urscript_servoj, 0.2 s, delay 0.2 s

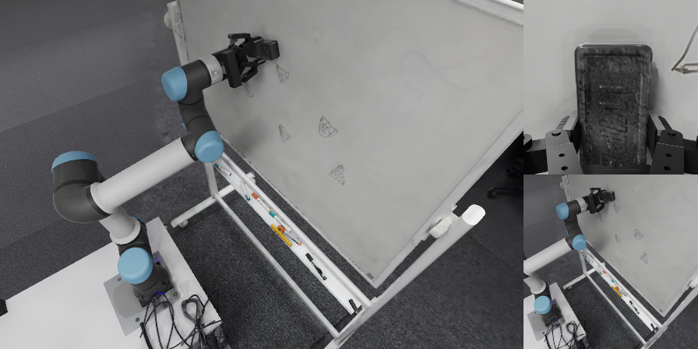R joints -193 -93 74 -160 -74 70, 618 65 807, 100 5 -3, -1 -34 -94, 46. Camera 121 -620 1300, 36 49 -79, 80 -59 0
servoj([-3.3631, -1.6218, 1.2952, -2.7854, -1.2979, 1.2130])
rq_move(118)

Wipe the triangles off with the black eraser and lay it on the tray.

servoj([-3.4332, -1.6541, 1.3931, -2.8495, -1.2298, 1.2126])
rq_move(238)
